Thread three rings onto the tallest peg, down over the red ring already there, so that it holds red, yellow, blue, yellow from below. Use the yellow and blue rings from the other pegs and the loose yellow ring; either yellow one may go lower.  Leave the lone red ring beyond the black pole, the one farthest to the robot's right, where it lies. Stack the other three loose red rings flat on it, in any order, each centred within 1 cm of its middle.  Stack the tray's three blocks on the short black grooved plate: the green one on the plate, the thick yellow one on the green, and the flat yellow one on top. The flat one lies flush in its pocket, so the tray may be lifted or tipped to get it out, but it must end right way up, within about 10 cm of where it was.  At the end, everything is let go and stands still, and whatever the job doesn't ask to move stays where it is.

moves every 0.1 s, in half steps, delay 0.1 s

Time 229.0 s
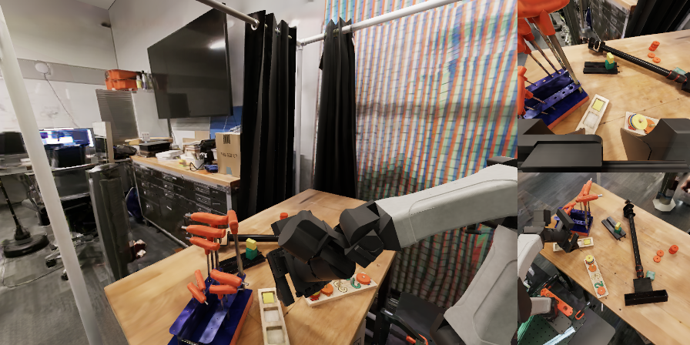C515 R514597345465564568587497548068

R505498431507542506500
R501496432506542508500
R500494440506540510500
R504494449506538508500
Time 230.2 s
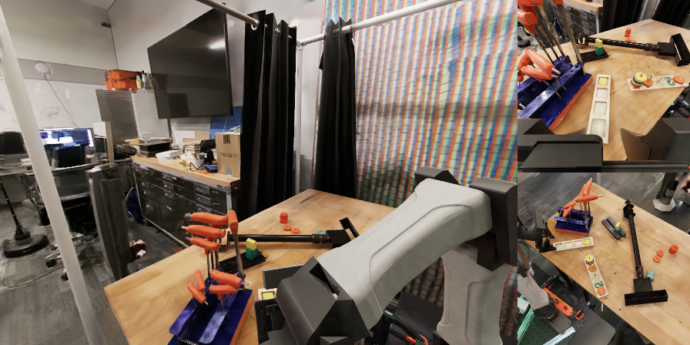C515 R508602323486559580598500518068

R499486487501508502500
R496490484501508502500
R498488485500506500500
R501486490
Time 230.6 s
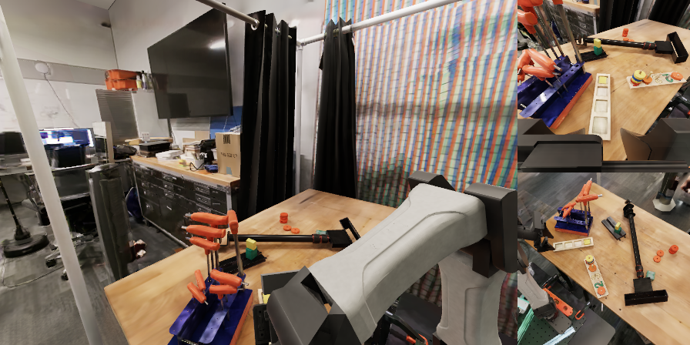C515 R507603321488558580599500515068

R502484494
R504484495
R504486495
R502486494
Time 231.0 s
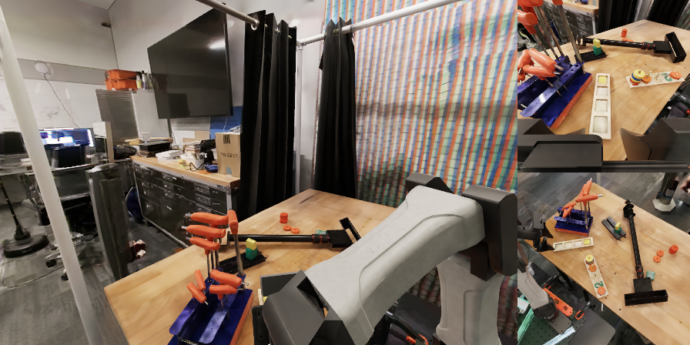C515 R507603321489558581599500514068

R502486494
R502488494
R503494497
R505498497
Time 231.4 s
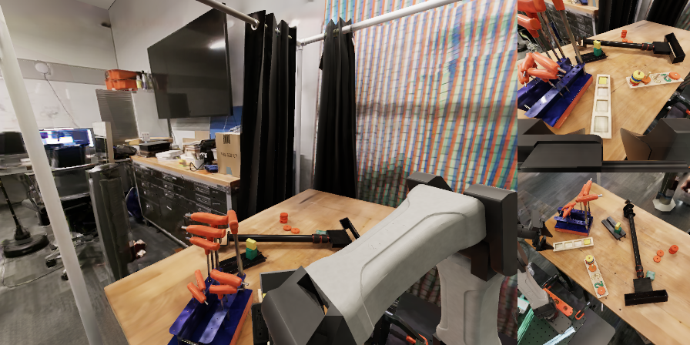C515 R507601321489558581599500514068

hold
hold
hold
hold
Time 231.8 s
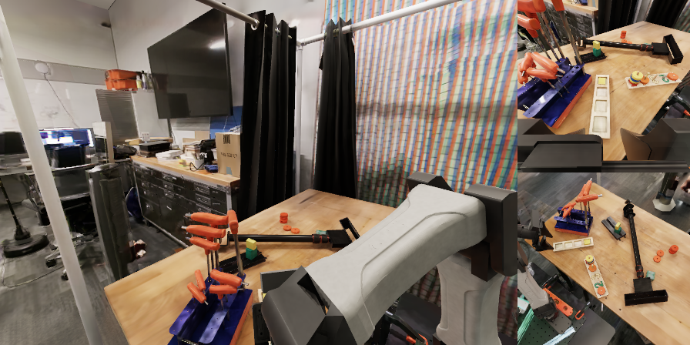C515 R508601321489558581599499514068

R493518510499502502500
R487534523502506501500
R487536523
R487546525504504501500
